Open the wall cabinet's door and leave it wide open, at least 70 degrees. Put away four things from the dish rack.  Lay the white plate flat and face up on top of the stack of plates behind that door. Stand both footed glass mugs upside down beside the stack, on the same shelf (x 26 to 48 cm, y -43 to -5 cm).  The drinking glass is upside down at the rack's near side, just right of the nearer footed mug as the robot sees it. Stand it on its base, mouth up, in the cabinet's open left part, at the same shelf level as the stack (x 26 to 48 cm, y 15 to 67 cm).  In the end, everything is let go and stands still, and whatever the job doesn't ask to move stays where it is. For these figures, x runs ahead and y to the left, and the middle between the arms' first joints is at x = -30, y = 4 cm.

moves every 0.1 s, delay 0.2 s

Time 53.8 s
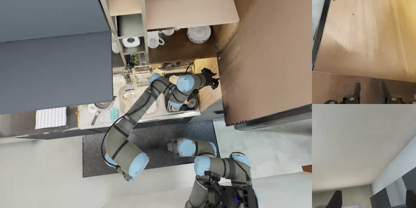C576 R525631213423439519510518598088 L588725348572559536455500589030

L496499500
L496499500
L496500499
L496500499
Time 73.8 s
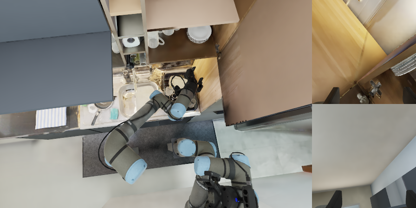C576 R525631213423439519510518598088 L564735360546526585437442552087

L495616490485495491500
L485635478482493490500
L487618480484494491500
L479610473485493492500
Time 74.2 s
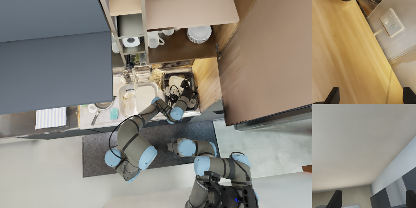C576 R525631213423439519510518598088 L563790358544539581426466557087

L470612462484492490500
L473598466486493492500
L472577465488493493500
L470569462488493494500
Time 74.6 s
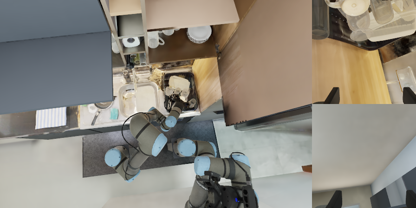C576 R525631213423439519510518598088 L554831346542550576417486554087

L463579455486491493500
L476546471492495496500
L489520487497498498500
L497505496
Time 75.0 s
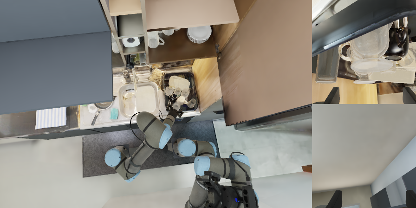C576 R525631213423439519510518598088 L543853333539557572412499548087

hold
hold
hold
hold
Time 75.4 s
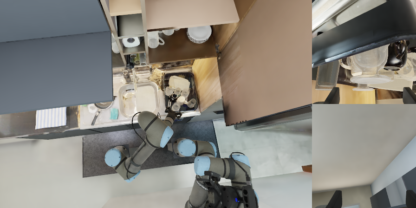C576 R525631213423439519510518598088 L543854332539557572412500548087

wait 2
L502504505
L504508509
L505509511
L506509510
L506509511
L507510512
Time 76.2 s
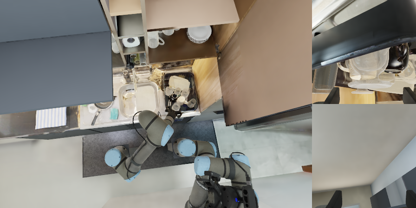C576 R525631213423439519510518598088 L544857335539557572412500548087

L506509512
L507509511
L505507509
L504506507
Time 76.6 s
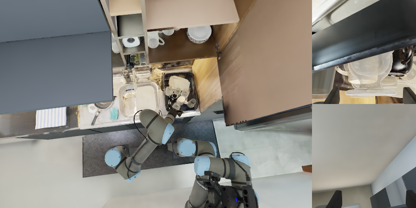C576 R525631213423439519510518598088 L546860339539557572412500548087

L502503504
L501502501
L500500500500500500460
L500500500500500500460
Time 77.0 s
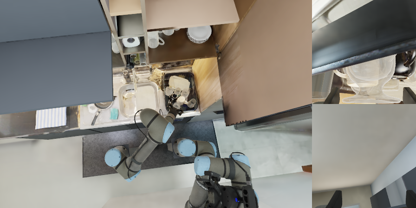C576 R525631213423439519510518598088 L547862341539557572412500548087

L500500500500500500460
L500500500500500500460
L500500500499500501460
L500500500500500501460
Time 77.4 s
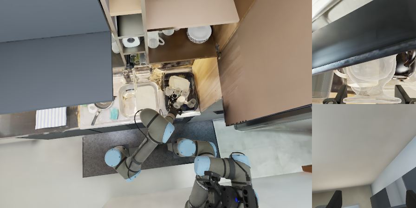C576 R525631213423439519510518598088 L547862341539557572412500548069

L500500500500500500460
hold
hold
hold
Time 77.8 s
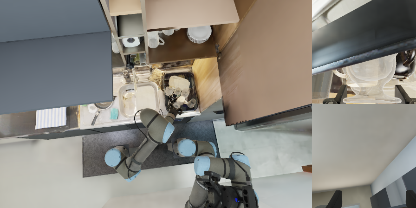C576 R525631213423439519510518598088 L547862341539557572412500548069

hold
L500494500
L500488500
L500482500
L501481501
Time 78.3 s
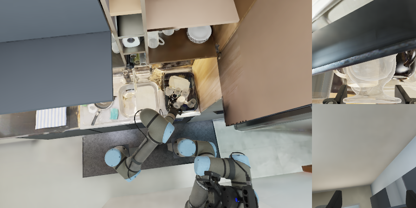C576 R525631213423439519510518598088 L547861341539557572412500548069

L501481501
L501481501
L500481500
L500484500
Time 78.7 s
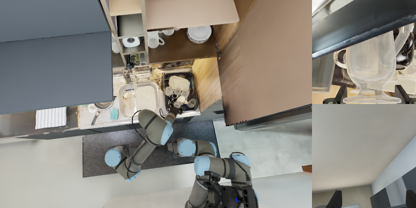C576 R525631213423439519510518598088 L547855341539557572412500548069

L500484500
L501484500
L501481501
L501481501
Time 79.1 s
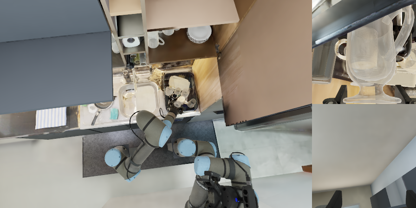C576 R525631213423439519510518598088 L547850341539557572412500548069

L501481500
L500482500
L500482500
L501484500
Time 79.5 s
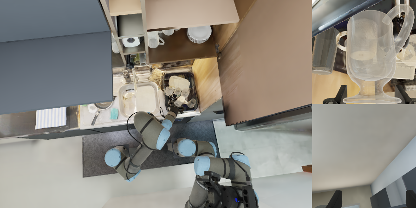C576 R525631213423439519510518598088 L547843341539557572412500548069

L501490500
L501495500
L500498500
L500498500
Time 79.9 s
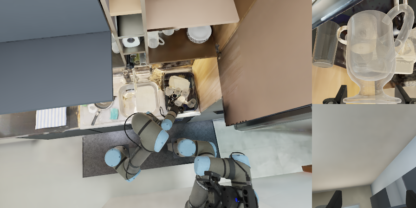C576 R525631213423439519510518598088 L547840341539557572412500548069

L501498500
L501497500
L501498500
hold
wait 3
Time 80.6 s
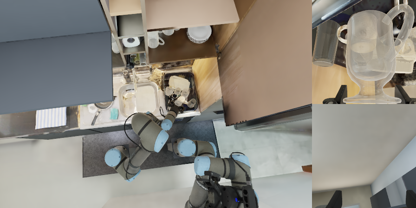C576 R525631213423439519510518598088 L547839341539557572412500548069

L501498502
L503492506
L507483512
L511472519500499500490
L513462524
L514452527
L514442529500498500490
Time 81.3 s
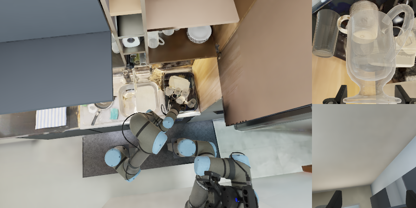C576 R525631213423439519510518598088 L551831347539557572412500547069

L514431530
L511421529
L508412526500499500490
L504405521500498500490
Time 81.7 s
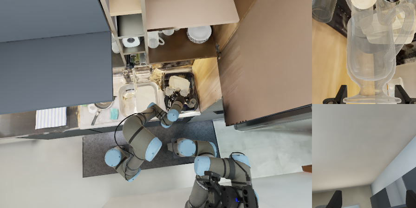C576 R525631213423439519510518598088 L556811356537557573411500546069

L499398515
L492394509500498500490
L487392502
L481393494500498500490
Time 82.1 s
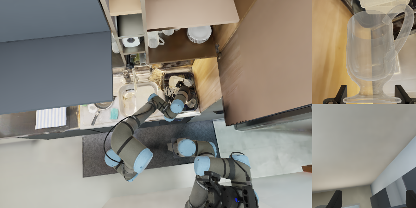C576 R525631213423439519510518598088 L557771363536558573410500544069

L476396487
L472401481500498500490
L470408477
L469417473501498500490
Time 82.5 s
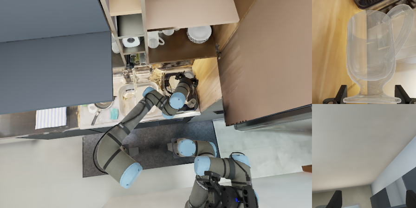C576 R525631213423439519510518598088 L550737360534558574409500542069

L469427473
L471439473
L475451476
L481465481500499500490
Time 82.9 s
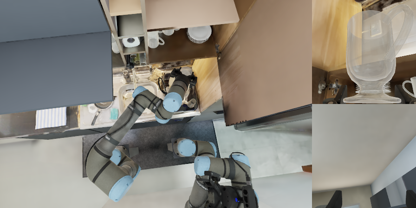C576 R525631213423439519510518598088 L540707351533557575409500540069

L488479489
L494491496
L498498499
hold
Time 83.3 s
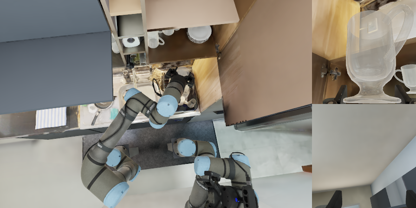C576 R525631213423439519510518598088 L533695344532557575408500540069

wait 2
L499499516500498500490
L496500556500495500490
L489505605499490500490
L477513636499488500490
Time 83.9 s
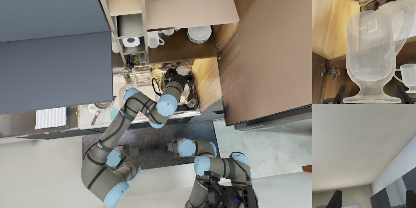C576 R525631213423439519510518598088 L533694351531557576407500537069

L468519632500488500490
L471518595500492500490
L485510546500496500490
L497503512
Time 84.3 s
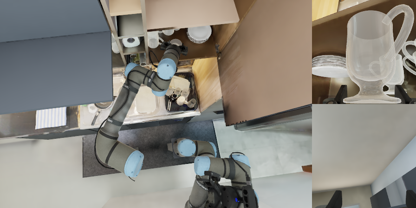C576 R525631213423439519510518598088 L523699396520557580403500524069

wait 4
L500502500
L500503500
L500504500
L500503499
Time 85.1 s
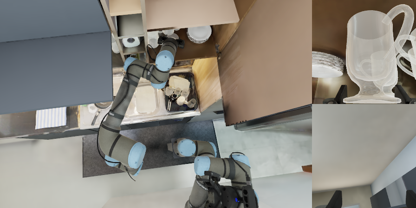C576 R525631213423439519510518598088 L522700399519557580403500523069

L500502499
L500502499
hold
L499502499
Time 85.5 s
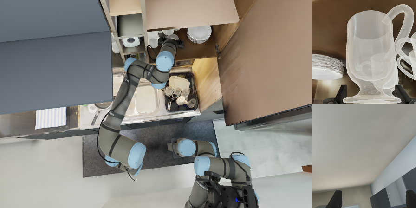C576 R525631213423439519510518598088 L522702399519557580403500523069

L499501499
L499502499
hold
hold
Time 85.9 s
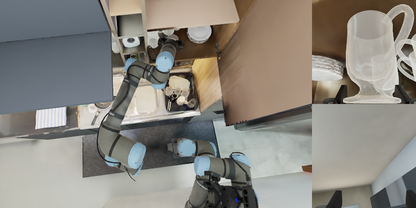C576 R525631213423439519510518598088 L522703399519557580403500523069

hold
L499499499500500500519
L499499498500500500519
L499499498500500500519
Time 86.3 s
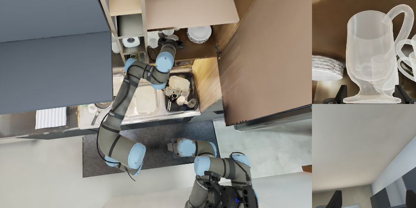C576 R525631213423439519510518598088 L522703399519557580403500523069

L500499499500500500514
hold
hold
hold
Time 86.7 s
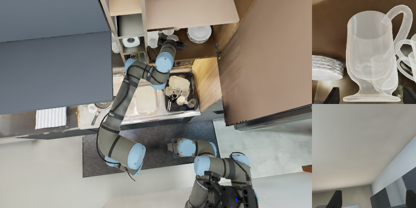C576 R525631213423439519510518598088 L522702399519557580403500523087

hold
L499500494
L495499477500497500500
L488497452501494499500
L481496430503492498500
L473499417504491497500
L467505412504490497500
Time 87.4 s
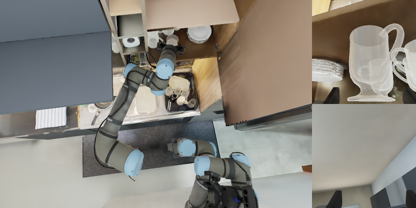C576 R525631213423439519510518598088 L518702384515556581401501517087

L463510413504490496500
L464513422505491496500
L469513438504493497500
L479510461503496498500
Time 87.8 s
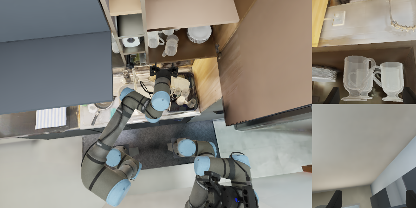C576 R525631213423439519510518598088 L507705357507552585400504506087

L490505483
L498501496
hold
hold
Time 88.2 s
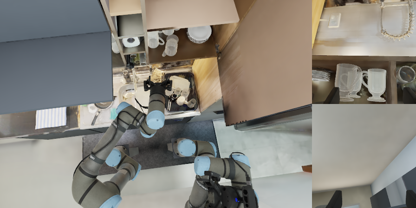C576 R525631213423439519510518598088 L500708343504549587400506502087

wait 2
L504504503499501501500
L514514512499503501500
L530530526498507502500
L545549539497511502500
L556567549495515504500
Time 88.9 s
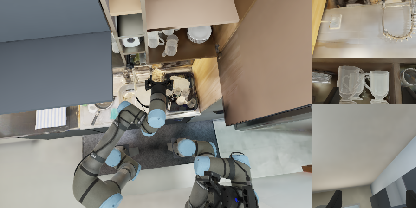C576 R525631213423439519510518598088 L505712347507550586400505505087

L564584553495518504500
L568598554495520504500
L568611550496521503500
L564623544497523503500
